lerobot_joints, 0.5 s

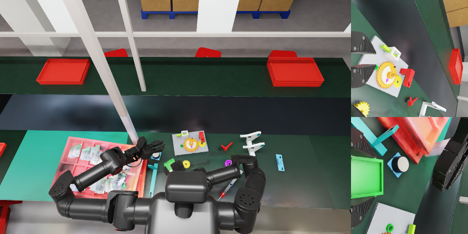R joints -59 -32 107 -130 -81 6 -71, 318 80 85, 63 43 -65, 56 -83 0, 70. L joints -14 84 -35 -132 67 17 -3, 421 137 174, 55 -65 -53, -77 -64 0, 19. Camera -89 12 1319, 53 3 -85, 3 -100 -2
{"right_j1.pos": -58.6, "right_j2.pos": -32.5, "right_j3.pos": 106.6, "right_j4.pos": -130.2, "right_j5.pos": -80.8, "right_j6.pos": 5.9, "right_j7.pos": -71.2, "right_grip.pos": 65, "left_j1.pos": -14.4, "left_j2.pos": 84.0, "left_j3.pos": -34.8, "left_j4.pos": -131.8, "left_j5.pos": 66.6, "left_j6.pos": 17.4, "left_j7.pos": -2.7, "left_grip.pos": 18}

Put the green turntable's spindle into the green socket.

{"right_j1.pos": -58.4, "right_j2.pos": -32.7, "right_j3.pos": 105.4, "right_j4.pos": -128.9, "right_j5.pos": -81.5, "right_j6.pos": 5.6, "right_j7.pos": -71.4, "right_grip.pos": 28, "left_j1.pos": -14.4, "left_j2.pos": 84.0, "left_j3.pos": -34.8, "left_j4.pos": -131.8, "left_j5.pos": 66.6, "left_j6.pos": 17.4, "left_j7.pos": -2.7, "left_grip.pos": 18}
